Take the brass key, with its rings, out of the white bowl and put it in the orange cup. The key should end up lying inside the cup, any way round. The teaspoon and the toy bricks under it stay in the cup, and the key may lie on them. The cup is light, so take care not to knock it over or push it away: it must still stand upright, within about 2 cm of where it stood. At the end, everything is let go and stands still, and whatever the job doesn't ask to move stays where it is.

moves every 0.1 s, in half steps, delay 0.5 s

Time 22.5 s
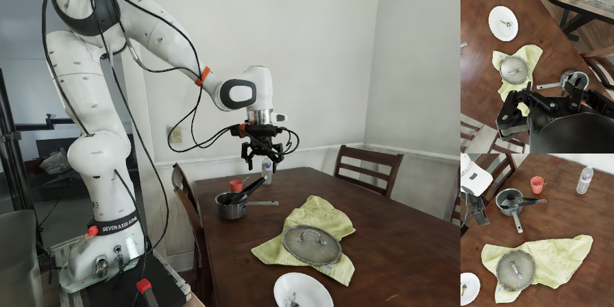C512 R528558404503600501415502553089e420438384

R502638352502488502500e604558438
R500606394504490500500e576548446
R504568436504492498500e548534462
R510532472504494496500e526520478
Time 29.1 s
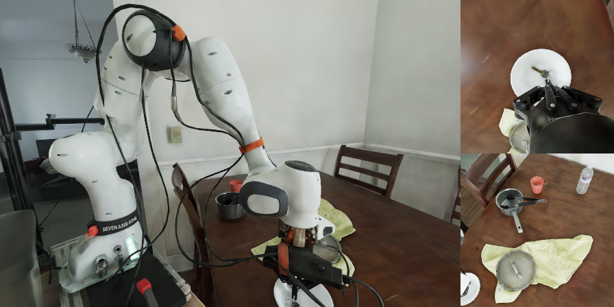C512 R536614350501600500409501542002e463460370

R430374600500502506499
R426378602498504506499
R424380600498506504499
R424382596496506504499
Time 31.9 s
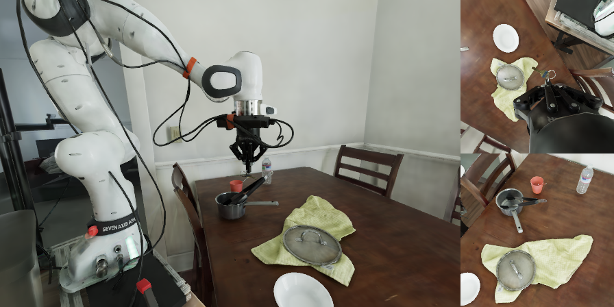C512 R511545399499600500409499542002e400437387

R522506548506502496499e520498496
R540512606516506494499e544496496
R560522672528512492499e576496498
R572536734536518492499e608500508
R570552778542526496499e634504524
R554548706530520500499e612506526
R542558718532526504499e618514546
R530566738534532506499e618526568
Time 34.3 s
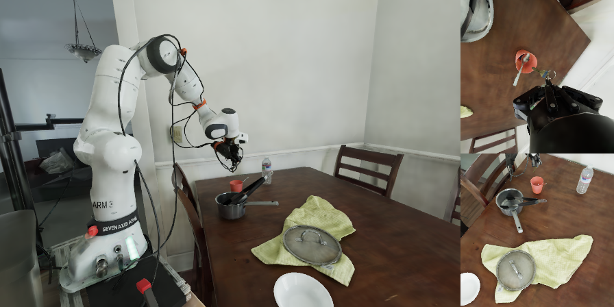C512 R502573518505589544440467573002e433450420

R506508500
hold
hold
R498496502
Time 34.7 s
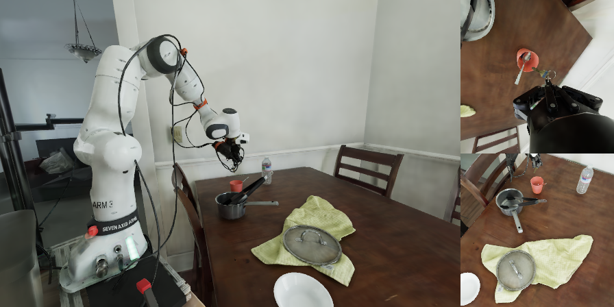C512 R503573517506589544441467574002e434451420

R498496502
hold
hold
hold
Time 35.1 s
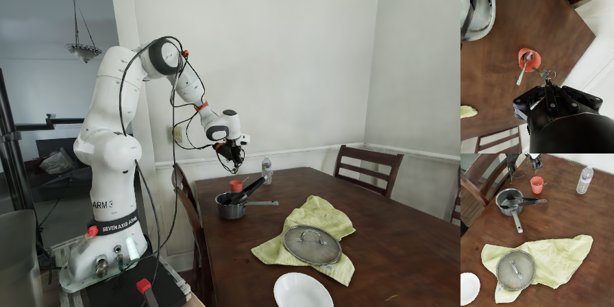C512 R504575517507589544442468575002e434451421

hold
hold
hold
hold
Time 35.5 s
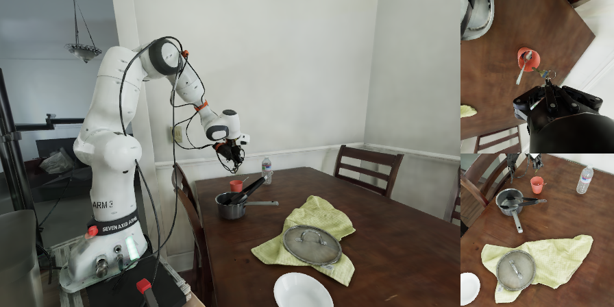C512 R504574518507589544442468575002e434452421

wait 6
R502514492
R504528488500496500499
R508544484500494500499
R512558482500490500499
R512564486500492498499
R512564492502494498499
R510558500502494498499
R508552506502494498499
R512536508502496496499
R512532510504496496499
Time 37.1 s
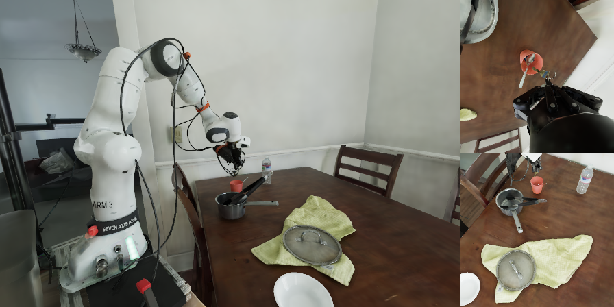C512 R504580515505590544441467574002e436453422

R512528510504496496499
R510526510504496498499
R512526508
R512526508
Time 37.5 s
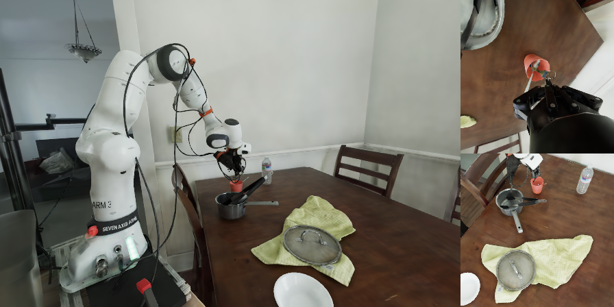C512 R504587514505590543441468574002e439456424

R512522508
R510522508
R510520510
R510516510
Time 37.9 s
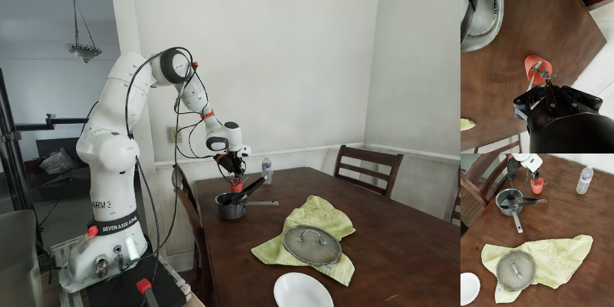C512 R504590514505590543441468574002e441458426

R510514508
R510510508
R510508508
R510508508
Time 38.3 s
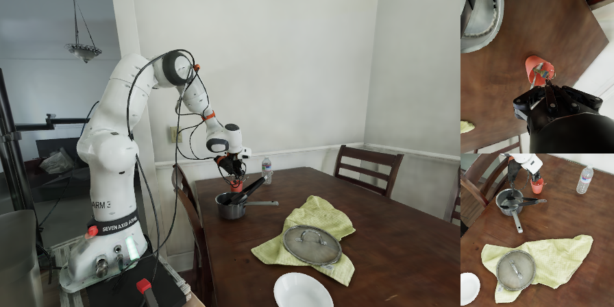C512 R504592514505590544441468574002e442459426

R510508506
R510508504
R506506504
R504504502
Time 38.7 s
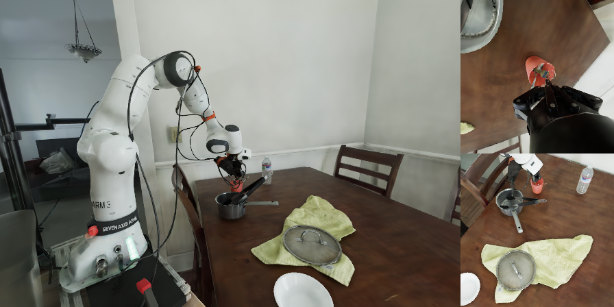C512 R504593514505590544441468574002e442459427

hold
hold
hold
hold
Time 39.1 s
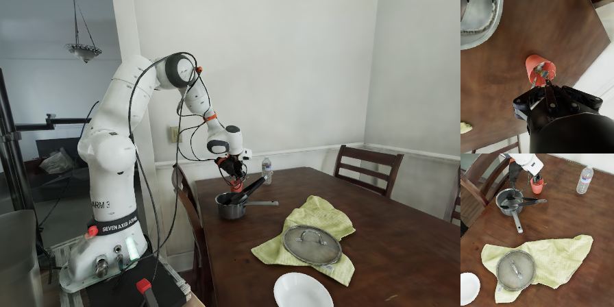C512 R505594515505589545440467573002e444460427

hold
hold
hold
hold
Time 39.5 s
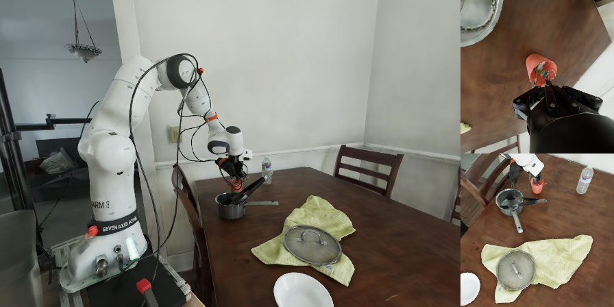C512 R506594515505589545439467572002e444461427

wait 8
R498498498500500500514
R498498498500500500511
R498498498500500500508
hold
hold
hold
hold
hold
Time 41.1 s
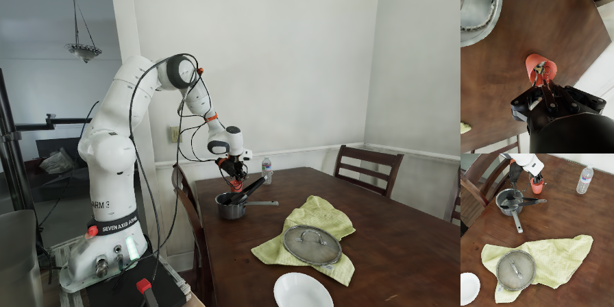C512 R506594515505589545439467572014e444461427

hold
hold
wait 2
R500482502
R500464502
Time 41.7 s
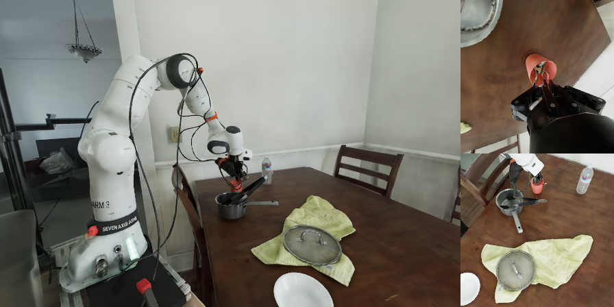C512 R505594515505589545440467573012e444460426

R500440500
R496422500
R490402498498500504540
R486388496496500506540
R484390492496500506540
R484396490496502506540
R484434488496502508540
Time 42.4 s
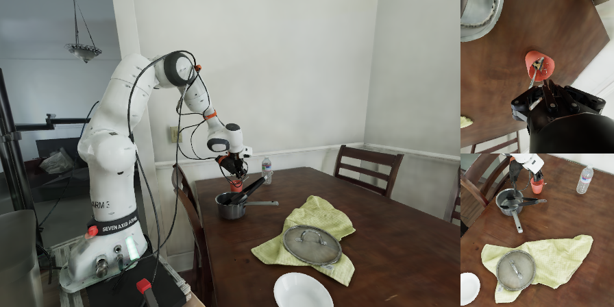C512 R507588515508588546438468572012e441457424

R486468488494502508540
R488496488494502506535
R490510492494502506526
R492512494494500506517
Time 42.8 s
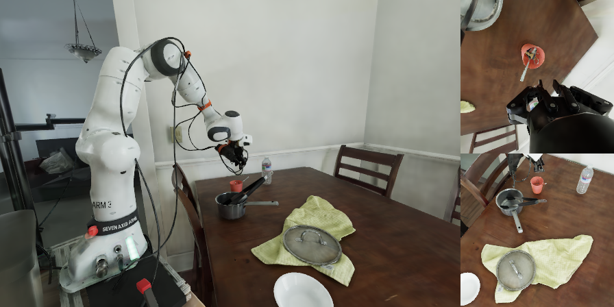C512 R507571517508588547438468571044e435451419

R494508498494500506507
R498504500496502504500
hold
R502500504
